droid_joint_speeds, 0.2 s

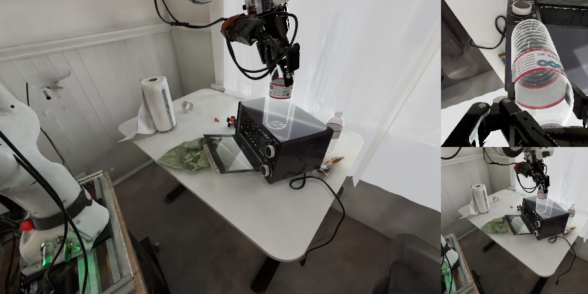R joints -4 0 -13 -114 -2 133 1, 612 -187 394, 30 -10 -95, 27 96 -2, 59. Camera 200 -502 567, 42 66 -62, 81 -58 -7

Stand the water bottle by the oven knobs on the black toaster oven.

[0.02, 0.38, 0.07, 0.47, 0.07, -0.07, -0.02, 0.78]
